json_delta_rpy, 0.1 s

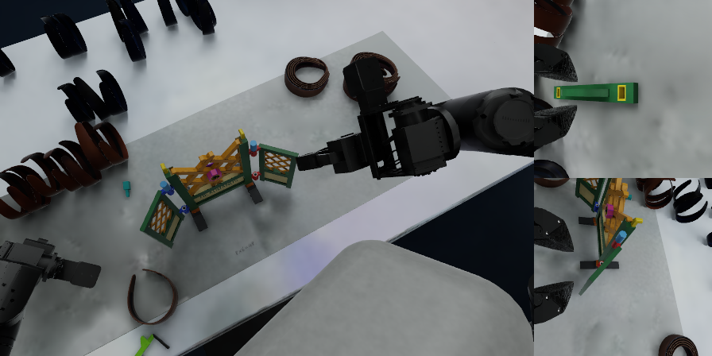R 379 -179 287, 46 27 -85, 2 -96 -29, 38. L 512 475 65, 32 39 -86, -77 64 0, 30. Camera 165 21 872, 34 -17 -93, -44 -90 0

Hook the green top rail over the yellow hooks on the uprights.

{"right": {"position": {"x": 0.8, "y": 0.6, "z": 0.8}, "grip": 0.42}, "left": {"position": {"x": 2.4, "y": 1.9, "z": -5.1}, "grip": 0.33}}
